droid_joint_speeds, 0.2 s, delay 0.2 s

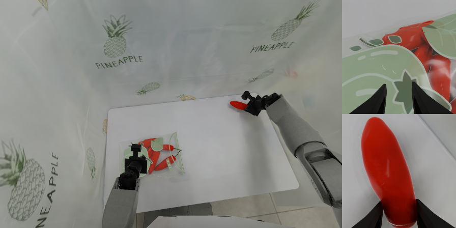R joints -28 -27 23 39 21 -10 43, 677 -408 59, 39 19 -90, 77 -60 20, 39. L joints -30 5 -3 -102 2 32 0, 372 212 81, 64 -4 -77, -8 -100 -1, 31. Torso joints -90. Base. Camera 162 58 939, 47 0 -88, 0 -100 0

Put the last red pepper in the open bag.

[0.28, -0.11, -0.03, 0.54, -0.05, -0.12, 0.11, 1.00, 0.00, 0.00, 0.00, 0.00, 0.00, 0.00, 0.00, 0.66, 0.000, 0.000, 0.000, 0.00]
